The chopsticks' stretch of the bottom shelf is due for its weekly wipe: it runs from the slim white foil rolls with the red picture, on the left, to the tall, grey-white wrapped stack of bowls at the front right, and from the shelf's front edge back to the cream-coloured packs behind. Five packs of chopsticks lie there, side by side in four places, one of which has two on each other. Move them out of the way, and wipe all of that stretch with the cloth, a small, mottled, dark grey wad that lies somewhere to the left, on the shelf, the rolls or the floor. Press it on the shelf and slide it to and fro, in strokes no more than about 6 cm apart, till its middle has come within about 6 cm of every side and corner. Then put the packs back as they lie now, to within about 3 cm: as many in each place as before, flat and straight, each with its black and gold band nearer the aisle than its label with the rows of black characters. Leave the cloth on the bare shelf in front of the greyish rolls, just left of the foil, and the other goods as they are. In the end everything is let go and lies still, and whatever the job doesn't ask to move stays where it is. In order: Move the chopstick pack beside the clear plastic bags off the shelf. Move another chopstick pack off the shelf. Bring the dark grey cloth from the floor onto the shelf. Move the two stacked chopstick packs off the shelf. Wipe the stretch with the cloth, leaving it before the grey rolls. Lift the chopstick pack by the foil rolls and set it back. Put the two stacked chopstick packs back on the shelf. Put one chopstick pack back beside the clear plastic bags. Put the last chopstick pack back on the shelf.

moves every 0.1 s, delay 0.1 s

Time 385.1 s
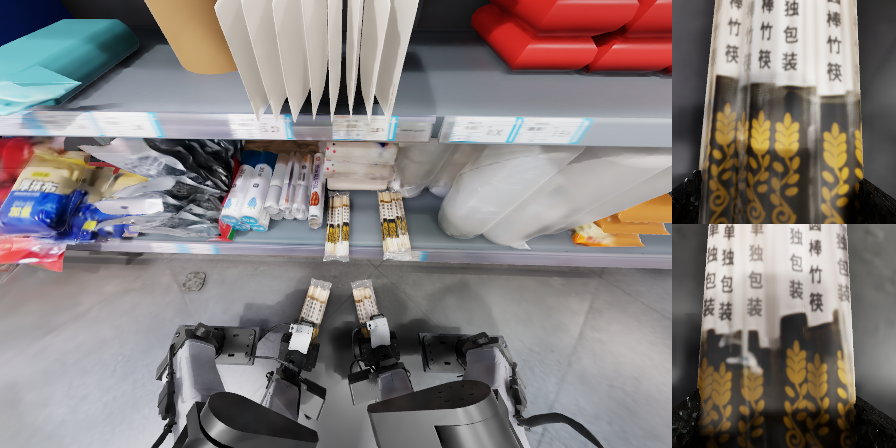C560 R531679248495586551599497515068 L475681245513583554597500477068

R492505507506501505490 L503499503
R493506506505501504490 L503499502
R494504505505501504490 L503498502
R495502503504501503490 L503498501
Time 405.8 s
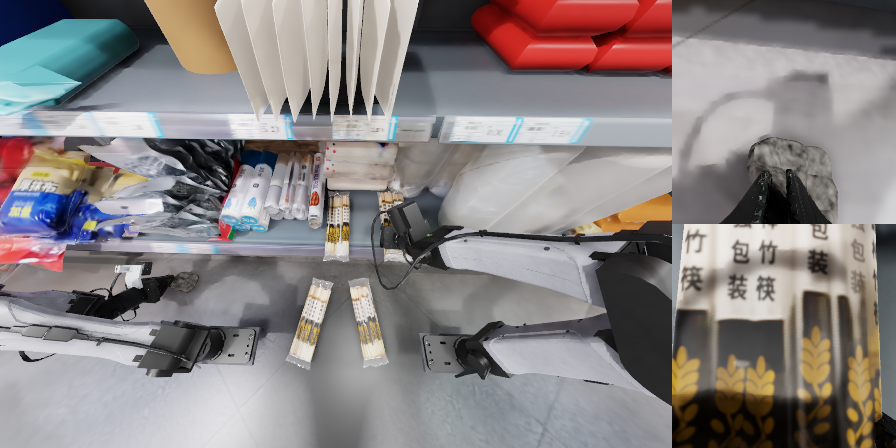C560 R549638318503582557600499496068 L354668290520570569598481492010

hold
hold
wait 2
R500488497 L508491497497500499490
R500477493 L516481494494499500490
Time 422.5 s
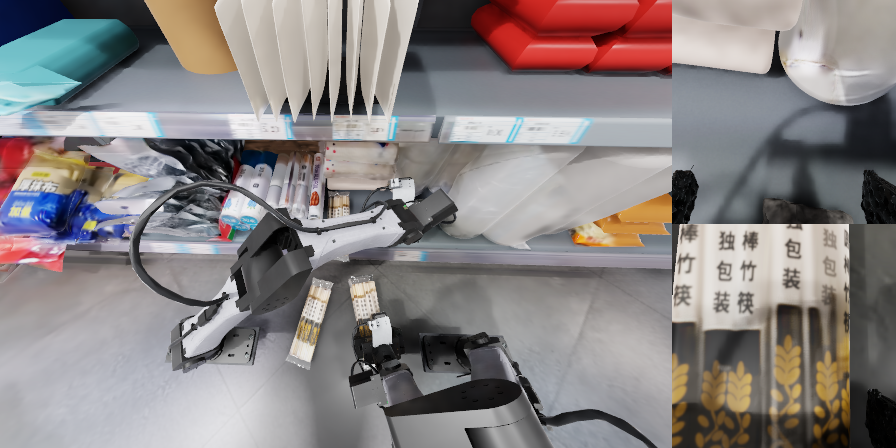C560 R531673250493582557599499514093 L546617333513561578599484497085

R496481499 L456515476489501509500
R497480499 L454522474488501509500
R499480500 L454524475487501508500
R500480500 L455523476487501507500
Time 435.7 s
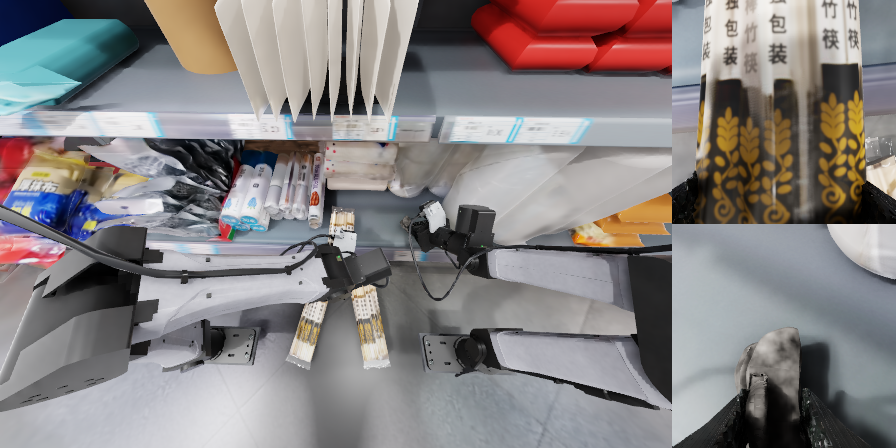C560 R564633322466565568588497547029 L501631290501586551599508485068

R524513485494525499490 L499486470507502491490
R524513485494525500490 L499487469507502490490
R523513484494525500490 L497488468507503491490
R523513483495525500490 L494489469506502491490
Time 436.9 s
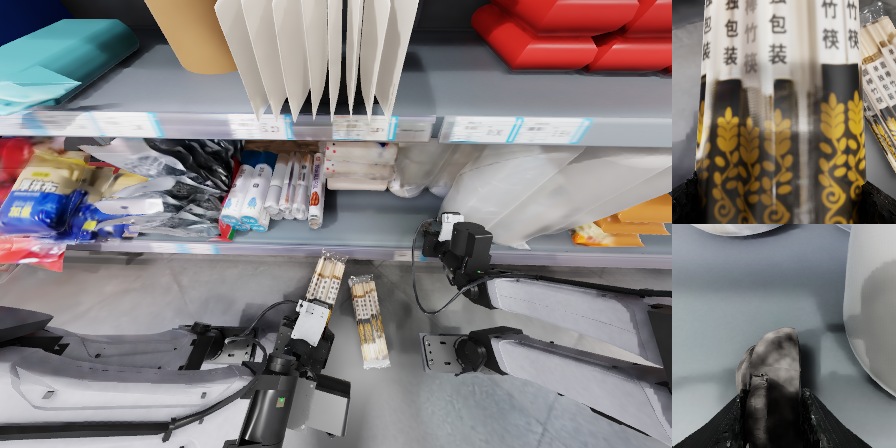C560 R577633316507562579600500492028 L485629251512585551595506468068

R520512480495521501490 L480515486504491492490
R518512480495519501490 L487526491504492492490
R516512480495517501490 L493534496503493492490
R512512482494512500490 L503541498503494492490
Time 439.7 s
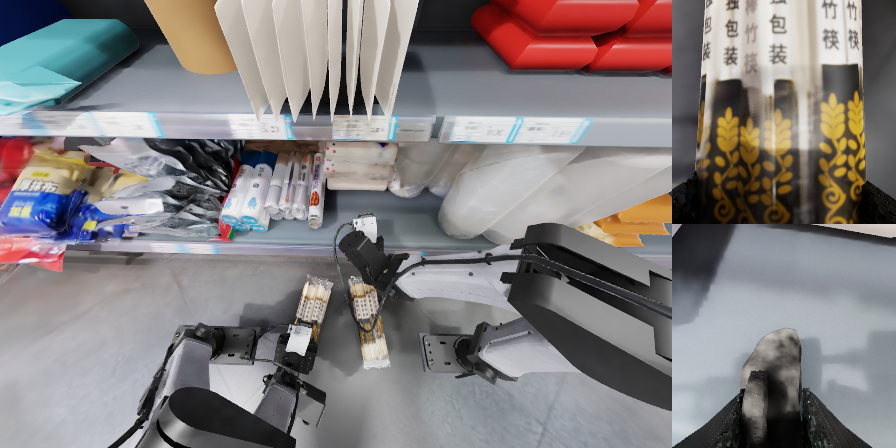C560 R518632317493557582599495511028 L473675245508584554597506476068

R461518484489485503490 L512501502502500493490
R464518484489485503490 L511501502502500493490
R466517484489485503490 L509501501501500494490
R464516485489484503490 L505501500501500496490
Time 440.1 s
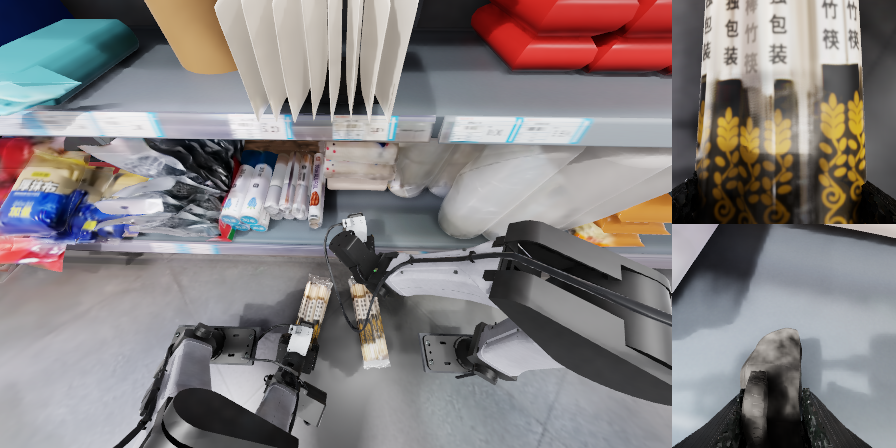C560 R512633317489558581599495516028 L475675245511583555597503476068

R465516484489484503490
R466516484490485503490
R467516483490485503490
R466516483490485503490
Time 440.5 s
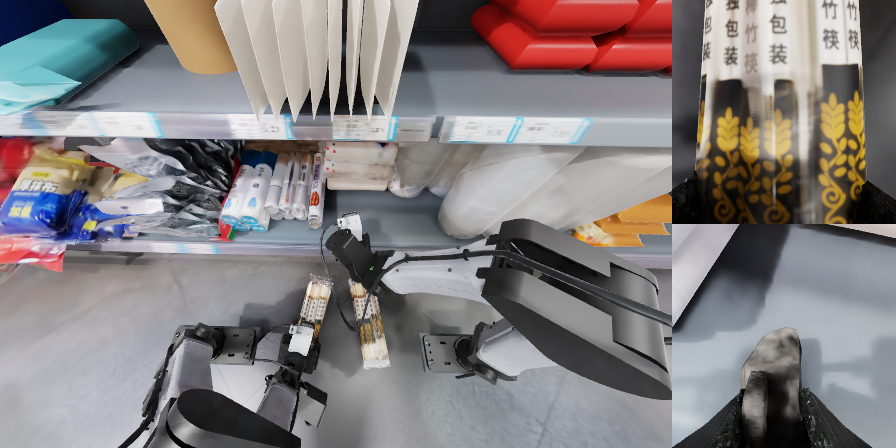C560 R509633317486558580598495520028 L477675245514582556597500476068

R466516484490485503490 L498500500
R469516483490486503490 L498500500
R473516483490487503490 L498500500
R476516483490488503490 L498500501
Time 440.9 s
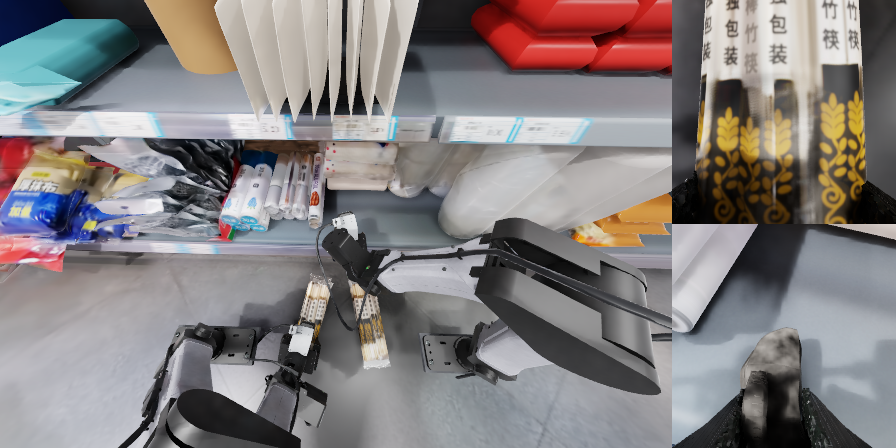C560 R506633318484559579597495524028 L477675245514582556597500476068

R476516483490489503490 L498500501
R477516483490489503490 L498500501
R477516483490489503490 L498500501
R477515483490489503490
R477515483491489503490
R469516484490487503490
R461516484490485503490
R470516496490484503490
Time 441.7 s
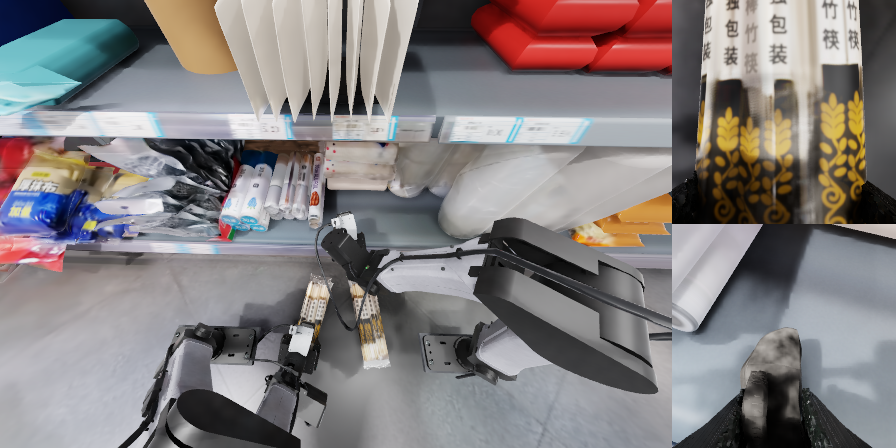C560 R504633318482559579597495525028 L477675245514582556597500476068

R484517507490483502490
R498518518490483502490
R504517526491484502490
R517517523493493500490
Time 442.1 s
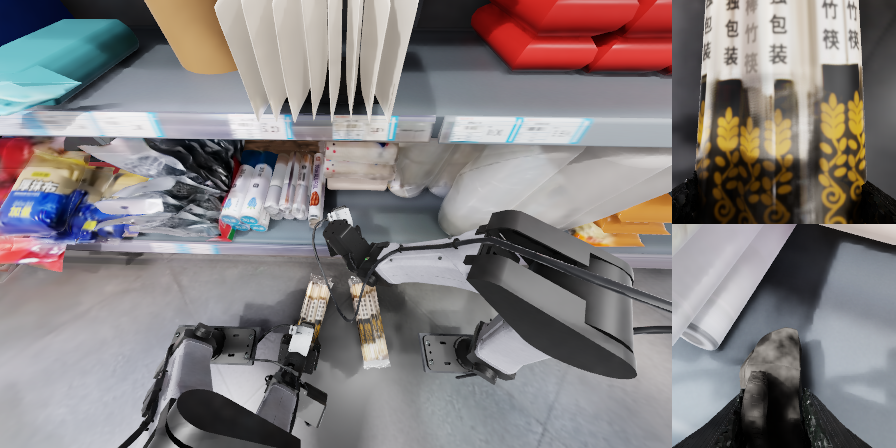C560 R502633323473560575594499535028 L477675245514582556597500476068

R527518517494501499490
R525519508494504498490
R533518500494507498490
R542517495494511497490
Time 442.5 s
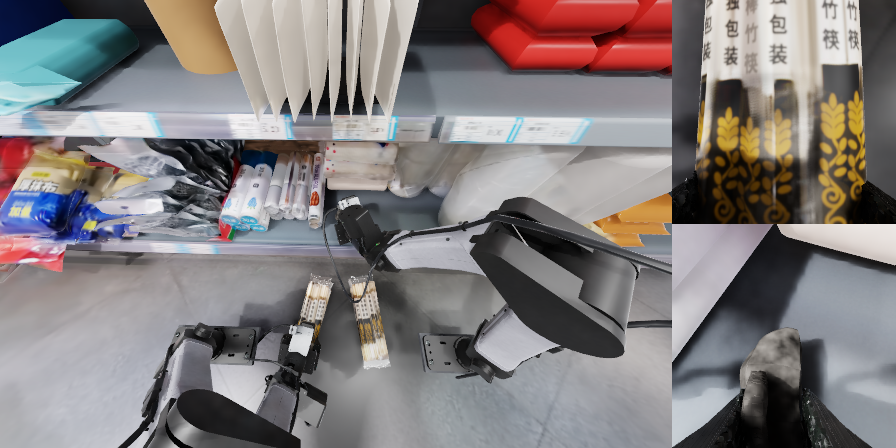C560 R508633330472560575594501534028 L477675245514582556597500476068

R548516491494513497490
R555517490494516497490
R558517490494517497490
R558517490493517497490
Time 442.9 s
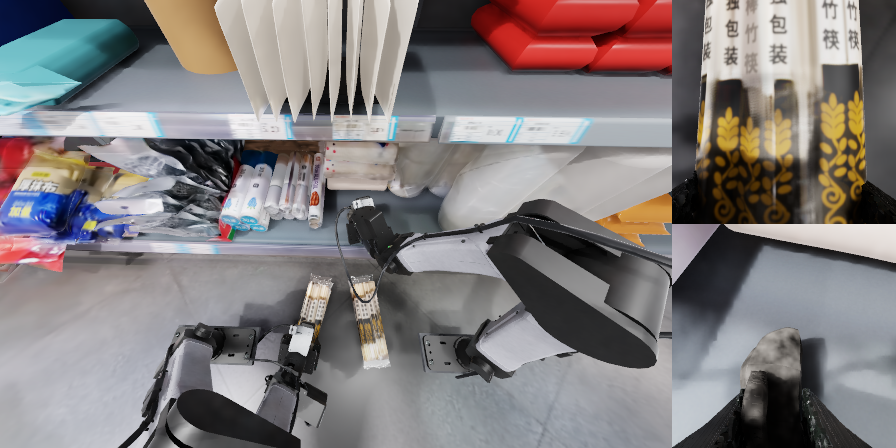C560 R519633330479560578597502524028 L477675245514582556597500476068

R559516490493518496490
R560516489493518496490
R559516488493517496490
R559516487493517497490
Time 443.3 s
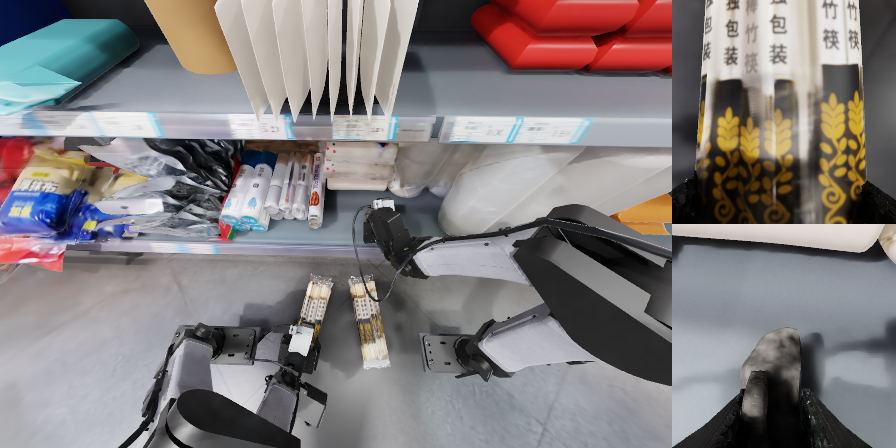C560 R533633329492560580600503508028 L477675245514582556597500476068

R558516487493517497490
R557516486493517497490
R557515486493517498490
R557515485492517498490
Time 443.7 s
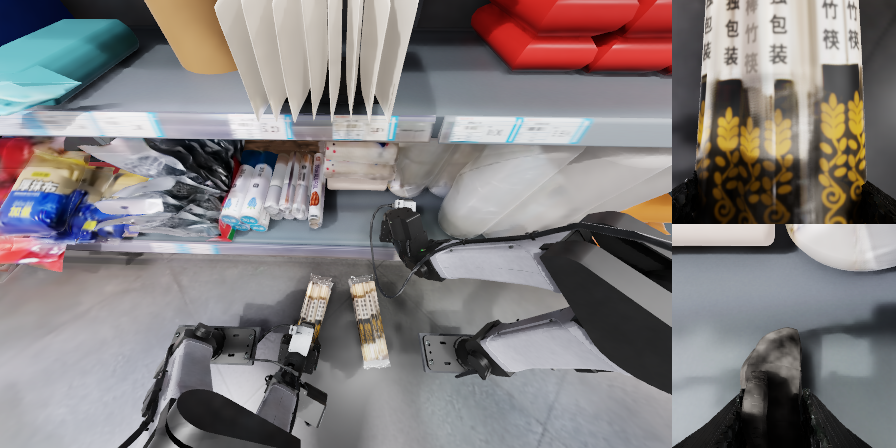C560 R549633329504560580600503492028 L477675245514582556597500476068

R555515485492517498490
R554515485492517498490
R553515483492516498490
R552515482492516498490
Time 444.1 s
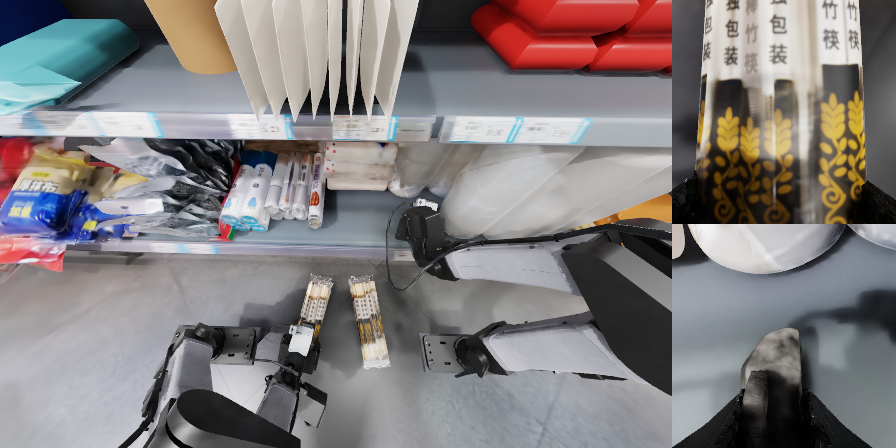C560 R564633328517560578597504476028 L477675245514582556597500476068

R549515482492518499490
R545515482492520499490
R530515493492521500490
R516515503491522500490
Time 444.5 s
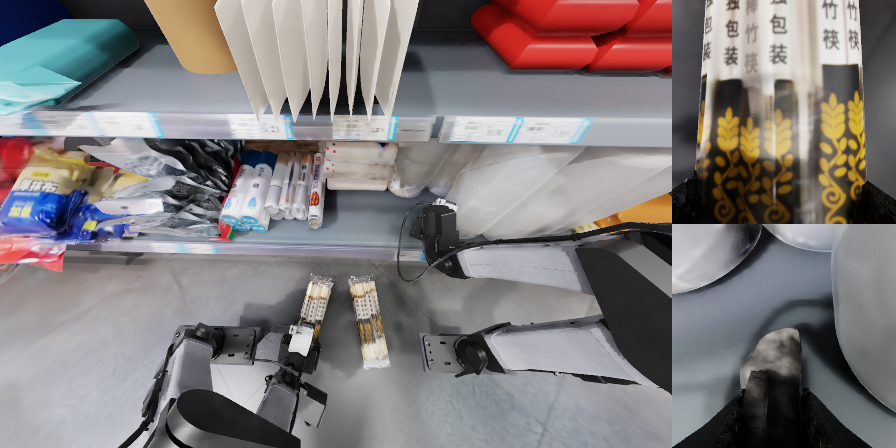C560 R577633327530559574591504460028 L477675245514582556597500476068

R505515518492516500490
R499515526493510501490
R482516515493497502490
R465516505493487503490
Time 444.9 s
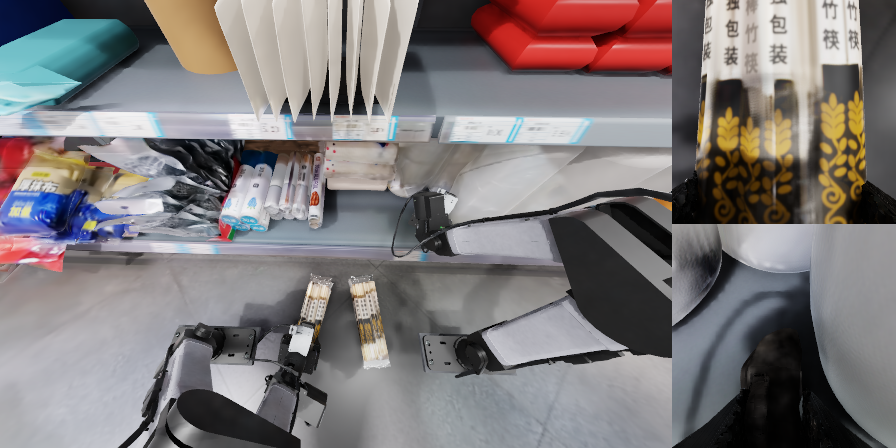C560 R581633335545559567583500445028 L477675245514582556597500476068

R452516498493481504490
R439515498493477505490
R435516498493476506490
R433517499493475507490
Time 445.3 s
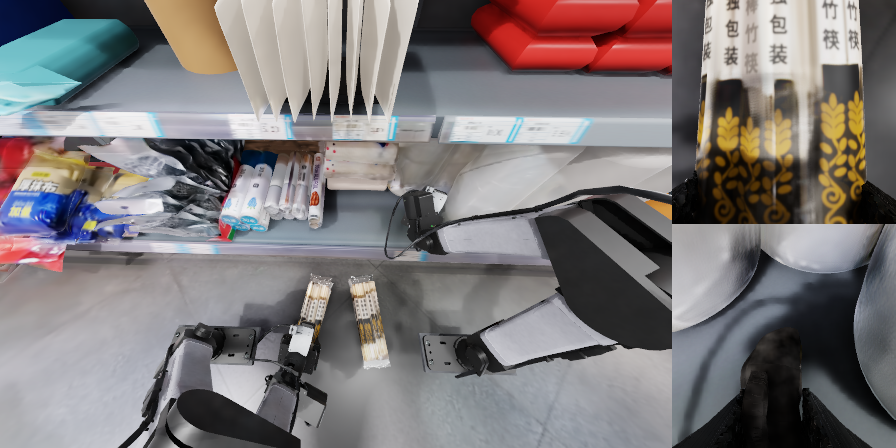C560 R573632336541558570588497452028 L477675245514582556597500476068

R431517499493475507490
R432518500493475508490
R430518500493474508490
R429518499493474508490
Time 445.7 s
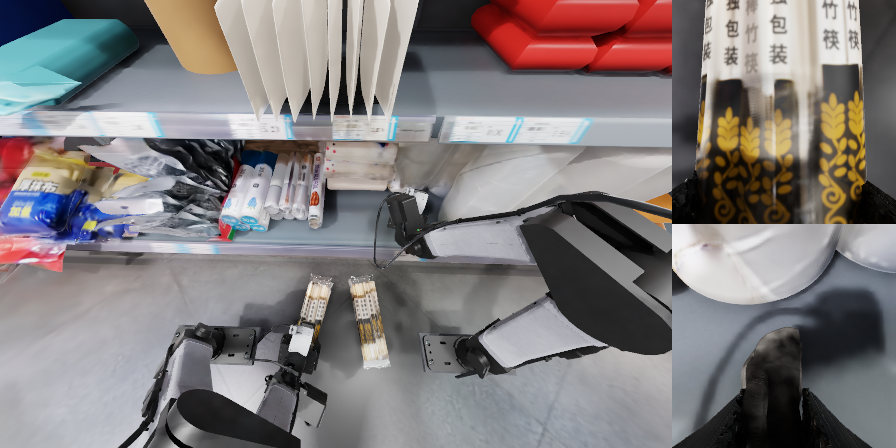C560 R560632337531558575594494466028 L477675245514582556597500476068

R428518498492473509490
R426518497492472509490
R425518497491472509490
R427518496491473508490
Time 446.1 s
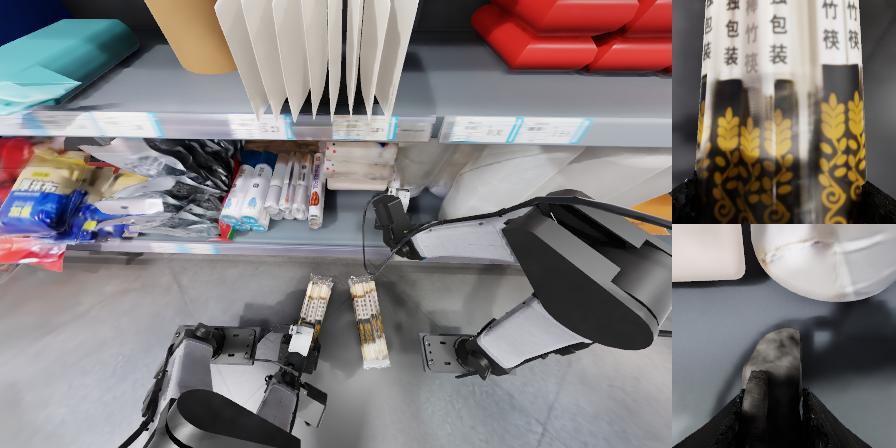C560 R547632338520558579598493480028 L477675245514582556597500476068

R426519495491472508490
R430519493491473507490
R434519492491474507490
R441519490491477507490
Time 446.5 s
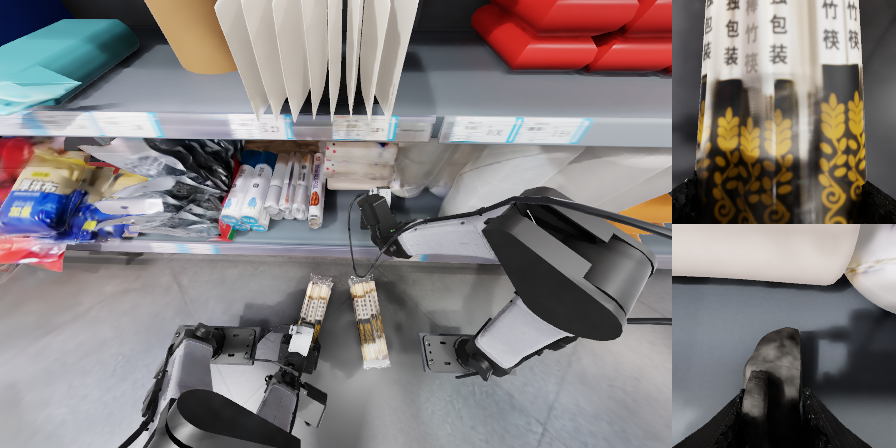C560 R533633340507558581600493496028 L477675245514582556597500476068

R447519489491478507490
R452519488491479506490
R455519489491480506490
R457518489491481506490
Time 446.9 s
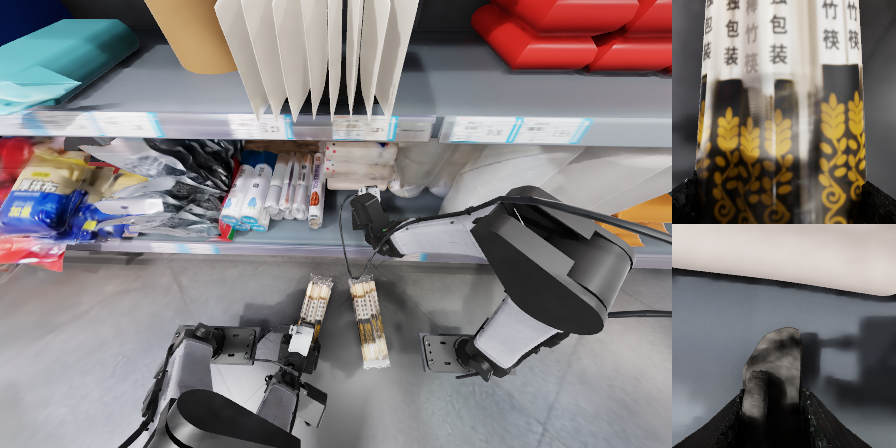C560 R525633341499559581600494506028 L477675245514582556597500476068

R458518488491482506490
R460518487492482505490
R461518487492483505490
R462518487492483505490
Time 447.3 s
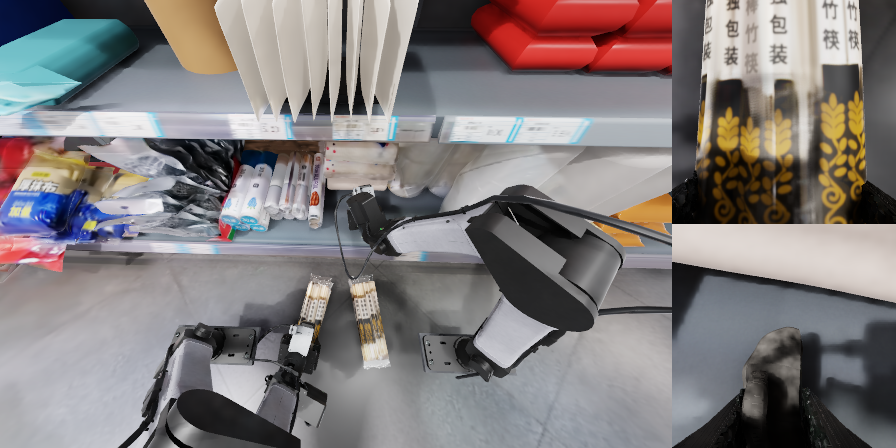C560 R521633341493560580599494513028 L477675245514582556597500476068

R464518487492484505490
R467518487492486505490
R470518487492487505490
R471517487492488506490
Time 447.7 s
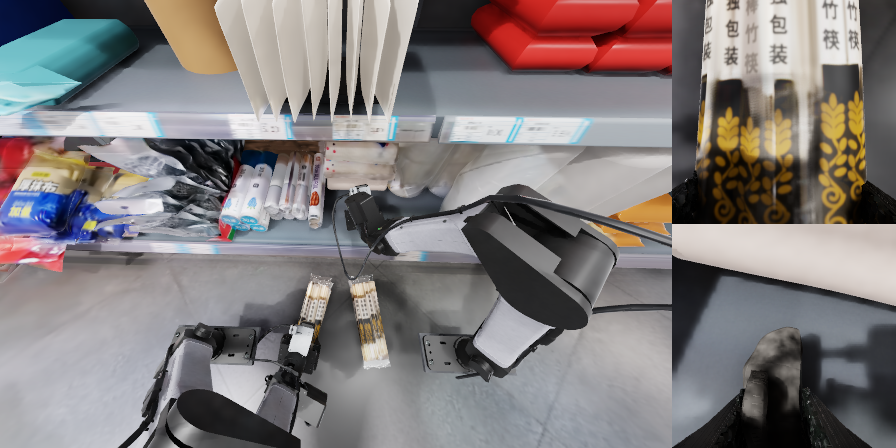C560 R519633341491560580598493516028 L477675245514582556597500476068

R472517486492488506490
R473517487492488506490
R473517487492488505490
R473517487492488505490
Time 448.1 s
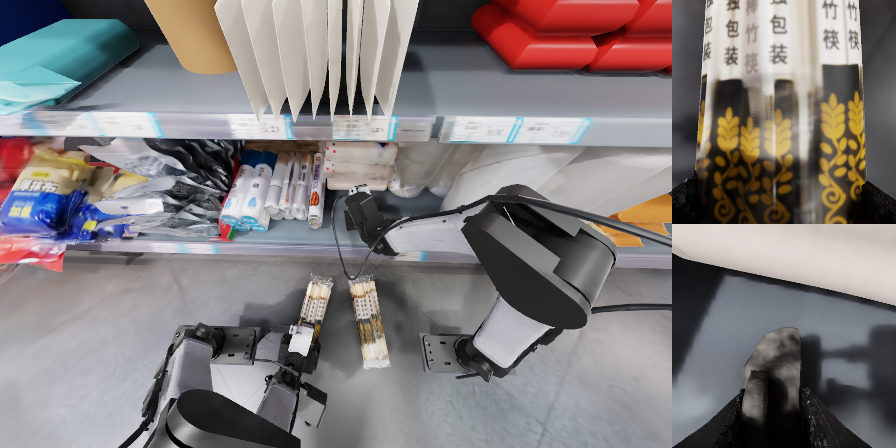C560 R518633341490560579598494517028 L477675245514582556597500476068

R474517487492489505490
R474517487492489505490
R459517487492484505490
R443517488492479505490
R435517488491476505490
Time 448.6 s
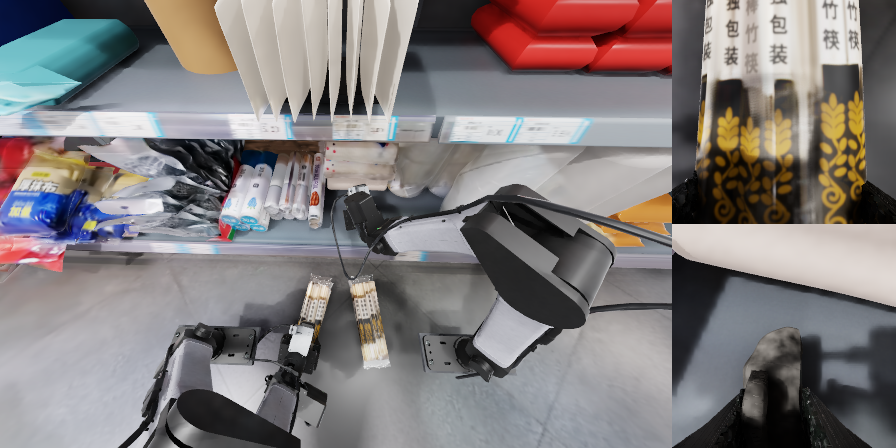C560 R516633342488560579598494519028 L477675245514582556597500476068

R435519487491473503490
R441520487490471502490
R454521499490473501490
R464521509491475501490
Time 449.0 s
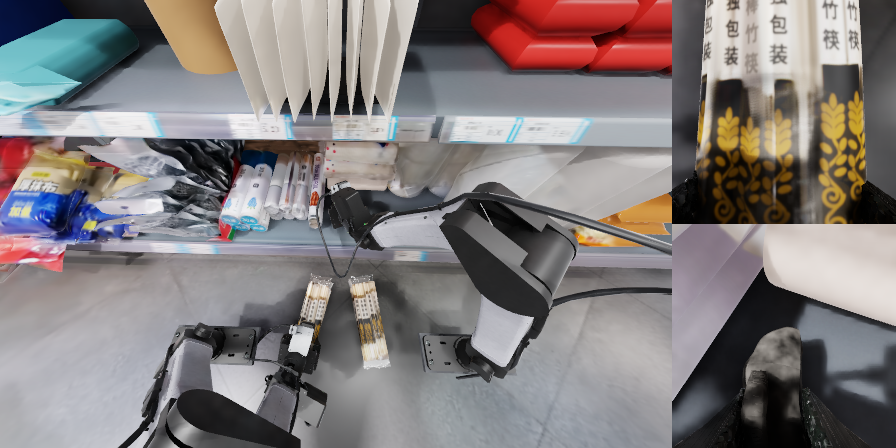C560 R502632344474559576593496536028 L477675245514582556597500476068

R475521515491480501490
R483522517491485500490
R488522507492489499490
R490522498492492499490
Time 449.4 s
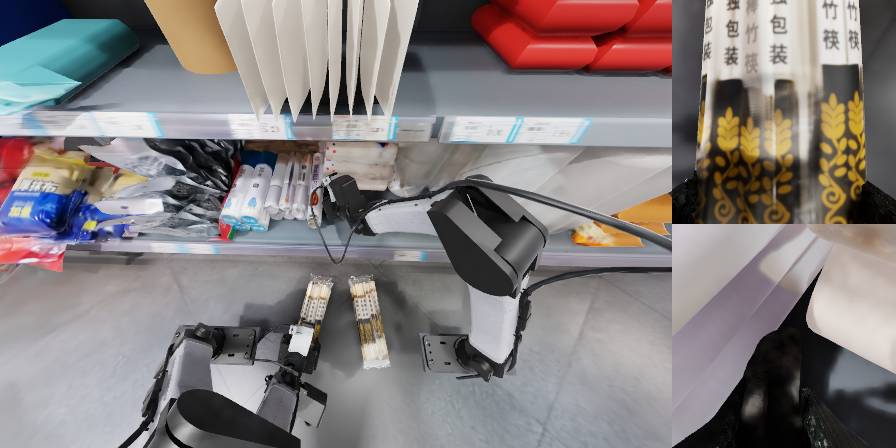C560 R495633351463560571587497548028 L477675245514582556597500476068

R508521490493499499490
R523519488493506500490
R523519488493506500490
R535519487492511499490
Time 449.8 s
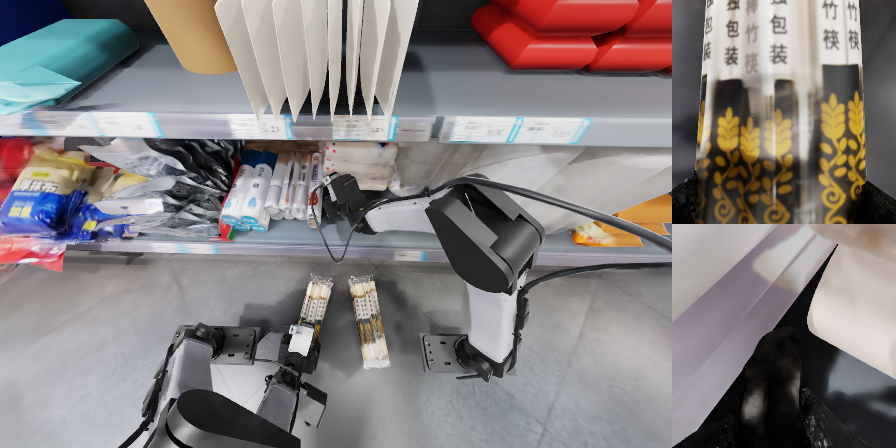C560 R496633351462560571587498549028 L477675245514582556597500476068

R545520488492515499490
R541519489492514498490
R546519491492516497490
R550519492493518497490
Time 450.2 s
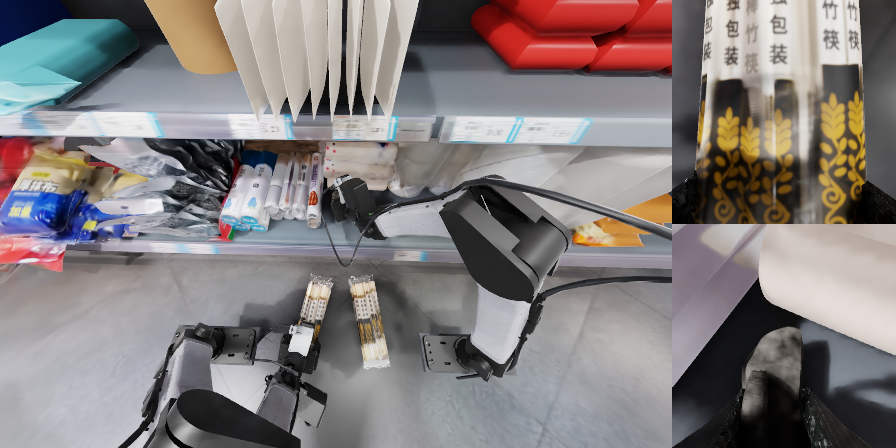C560 R504633349467560573591501541028 L477675245514582556597500476068

R550519492493518497490
R555519493493519497490
R557519493493519497490
R559518492493519497490
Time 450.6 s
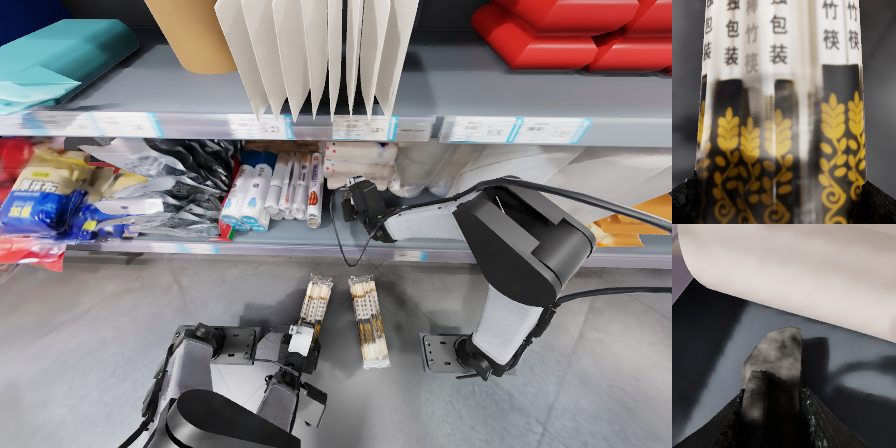C560 R515633349477560577596502528028 L477675245514582556597500476068

R562518492493520497490
R562518492493520497490
R560518492493519497490
R560518488493519497490
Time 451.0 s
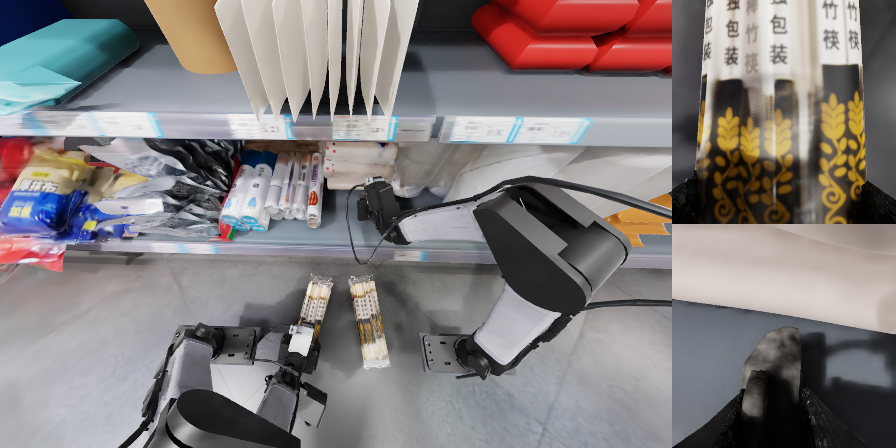C560 R529633349489560579599502512028 L477675245514582556597500476068

R560517485493520497490
R558517482493519497490
R558517480493519498490
R557517477493519498490
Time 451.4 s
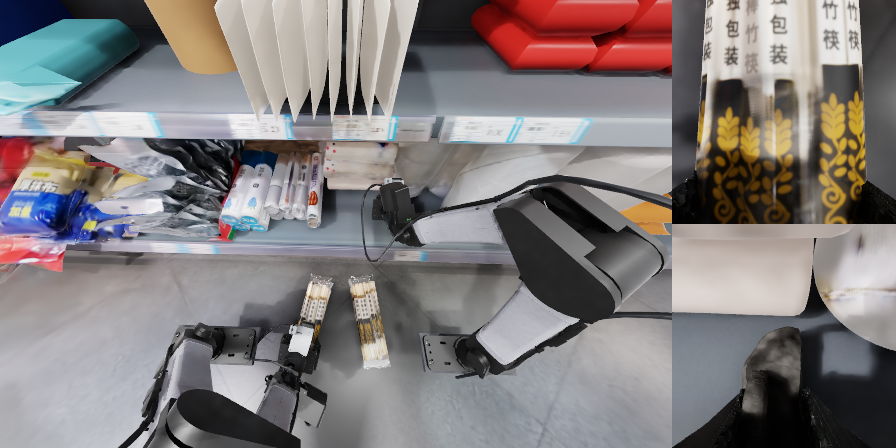C560 R544633348503560580600503495028 L477675245514582556597500476068

R556516475493519498490
R556516480493518498490
R557516484493518499490
R556516488493518499490
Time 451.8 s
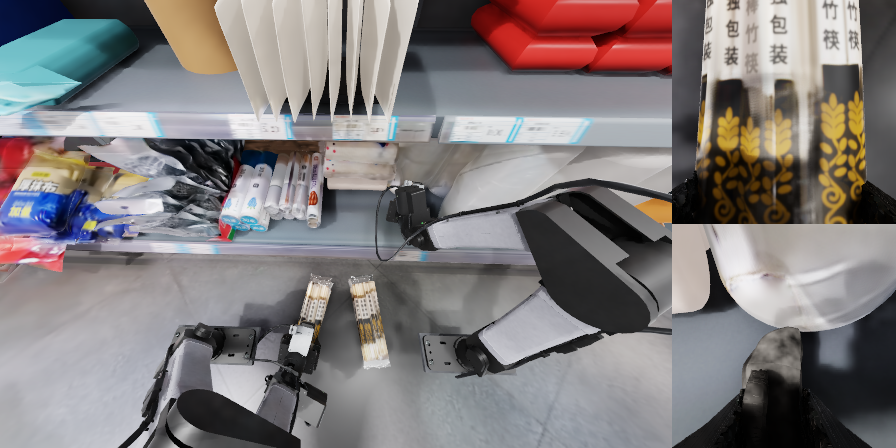C560 R559633344516560579598503478028 L477675245514582556597500476068

R555516494492519499490
R552517500492519499490
R545517503492517500490
R536517502492519500490
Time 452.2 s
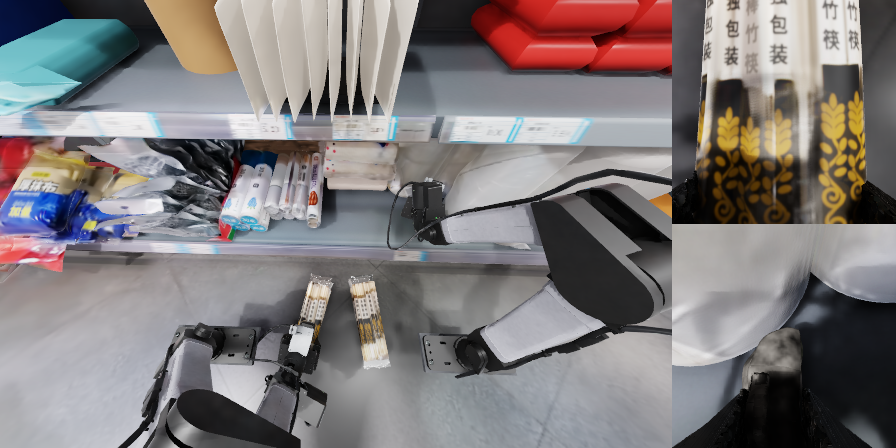C560 R575633346529560575592503461028 L477675245514582556597500476068

R528518497493521501490
R518518493493516501490
R513517491493511501490
R496516481493502501490
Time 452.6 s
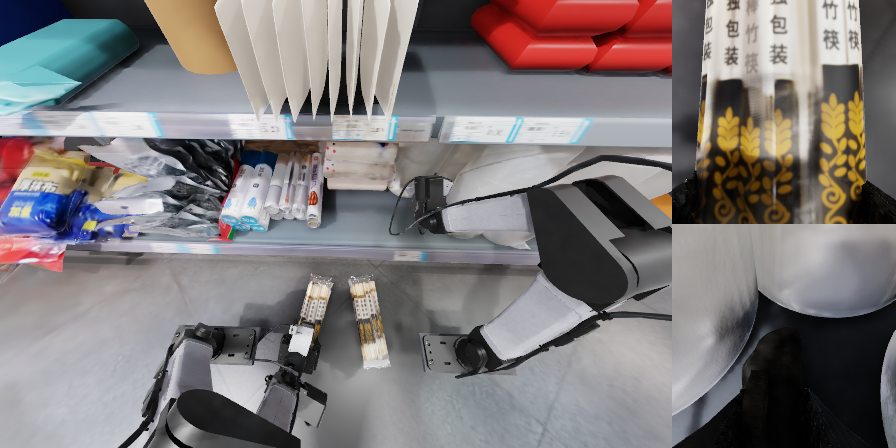C560 R581633349540560569585503448028 L477675245514582556597500476068

R482516474493496501490
R469516466493491500490
R471516469493491502490
R463516474493488503490
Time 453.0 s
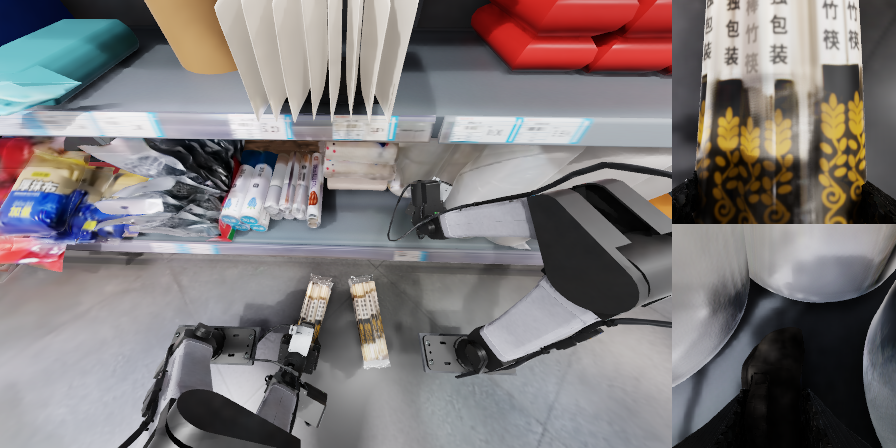C560 R579633344543559569585500447028 L477675245514582556597500476068

R456516478493485505490
R448515477493482505490
R442516476493480506490
R440516476493479507490
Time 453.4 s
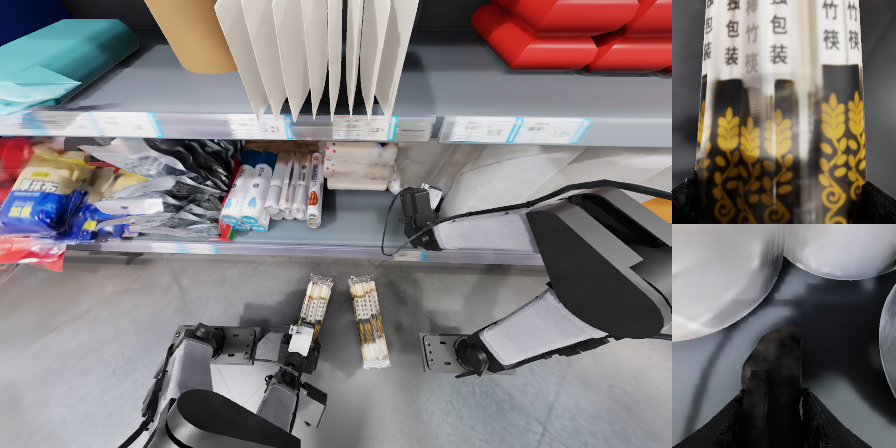C560 R571633339539558572589497455028 L477675245514582556597500476068

R440517476492479507490
R439517476492479507490
R438517475492478507490
R440517474491478507490
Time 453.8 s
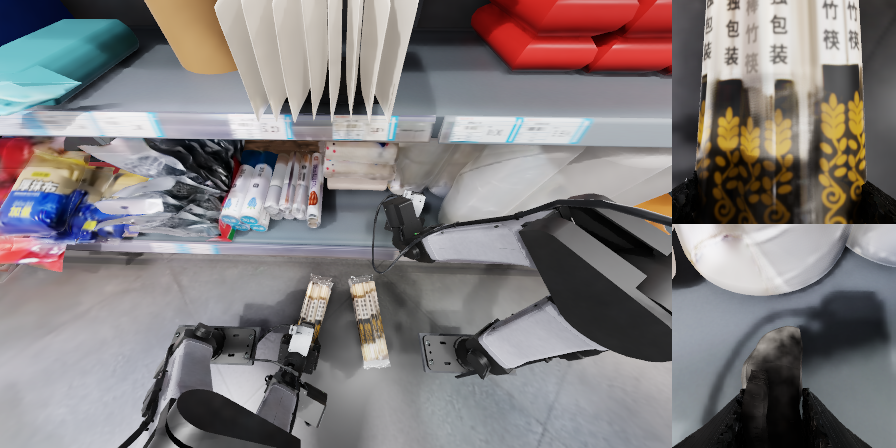C560 R557632334529557577594495467028 L477675245514582556597500476068

R439517473491478507490
R439516473491478507490
R439516473491478507490
R439517473490478506490
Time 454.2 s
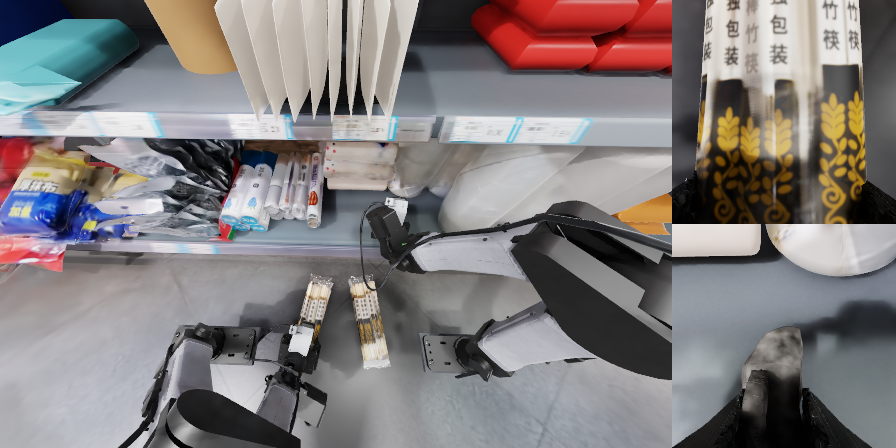C560 R543632330518557580598495481028 L477675245514582556597500476068

R438516473490477506490
R438516473490477505490
R437516474490477505490
R436516474490477504490
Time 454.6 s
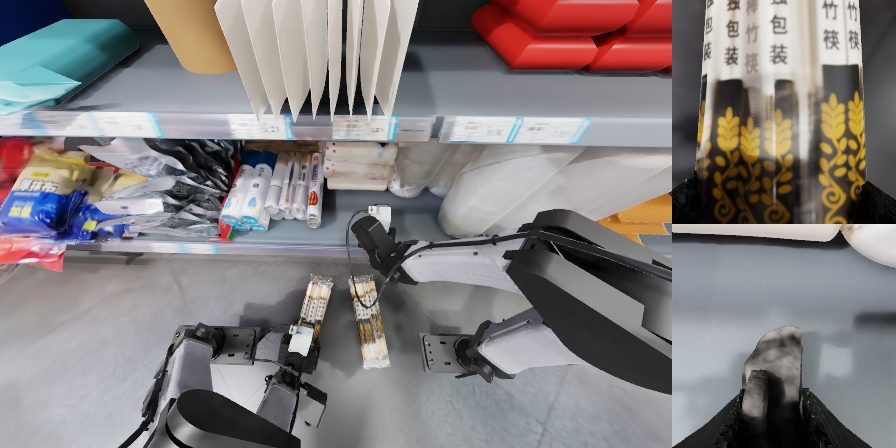C560 R530633324506558581600496496028 L477675245514582556597500476068

R437516474490477504490
R436516473490477504490
R437516472490477503490
R437516471490477503490
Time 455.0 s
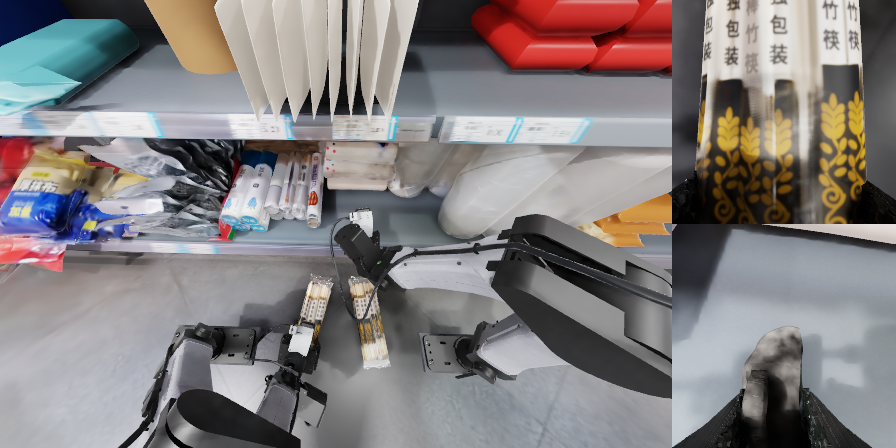C560 R516633320495558581599496510028 L477675245514582556597500476068

R437516470490476503490
R438517469489476502490
R451517474489480502490
R465517478490485502490
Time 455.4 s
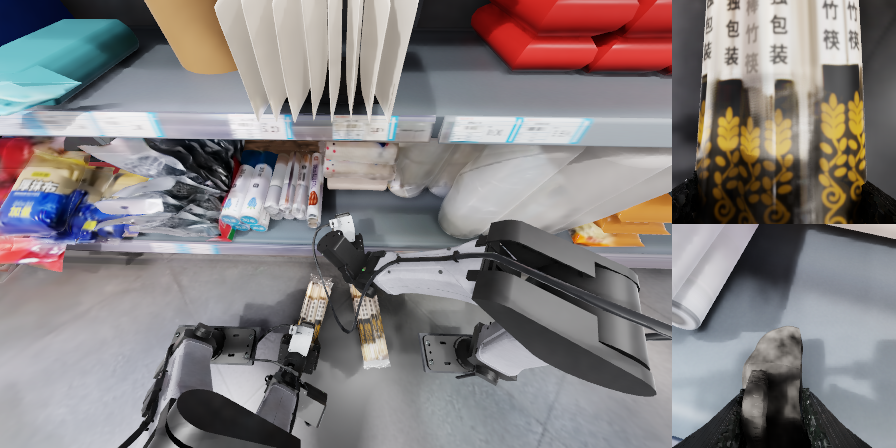C560 R502633316483558580597496524028 L477675245514582556597500476068

R481507476490488502490
R489497473490490502490
R493480465491490502490
R497463459492491502490
